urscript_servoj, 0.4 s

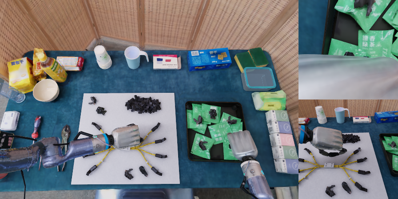R joints 23 -67 1 -110 -50 67 -61, 321 -384 66, 0 0 -100, 97 23 0, 15, tips -21 93 113, -38 112 136, -48 81 99, -53 75 77, -67 75 62. L joints -64 -80 -1 -88 102 37 27, 349 58 66, 13 1 -99, 9 -100 0, 47, tips 0 84 128, 16 125 148, 21 86 90, 34 80 75, 51 84 68. Camera 222 -29 840, 37 1 -93, 1 -100 0
servoj([0.4025, -1.1717, 0.0120, -1.9185, -0.8739, 1.1721, -1.0728]) # right
rq_move(217) # right
set_thumb([-0.021, 0.093, 0.113]) # right
set_index([-0.038, 0.112, 0.136]) # right
set_middle([-0.048, 0.081, 0.099]) # right
set_ring([-0.053, 0.075, 0.077]) # right
set_little([-0.067, 0.075, 0.062]) # right
servoj([-1.1161, -1.3950, -0.0173, -1.5321, 1.7812, 0.6465, 0.4636]) # left
rq_move(138) # left
set_thumb([0.000, 0.084, 0.128]) # left
set_index([0.016, 0.125, 0.148]) # left
set_middle([0.021, 0.086, 0.090]) # left
set_ring([0.034, 0.080, 0.075]) # left
set_little([0.051, 0.084, 0.068]) # left

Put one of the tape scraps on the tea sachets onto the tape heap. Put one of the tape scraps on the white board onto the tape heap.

rq_move(239) # right
servoj([-1.1601, -1.4954, -0.1362, -1.4471, 1.5924, 0.5288, 0.6068]) # left
rq_move(163) # left
